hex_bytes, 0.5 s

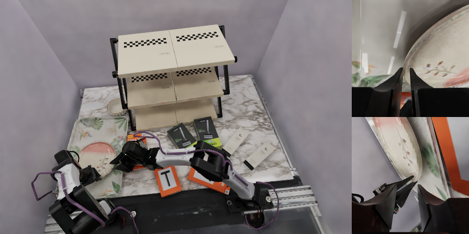R -302 890 328, -77 59 25, 49 79 -35, 33. L -390 926 274, -4 99 10, -42 -11 90, 10. Camera 962, -2 83 55, 100 2 0

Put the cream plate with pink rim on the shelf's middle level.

8008008008008008009BF80B8506F8800800800FFF
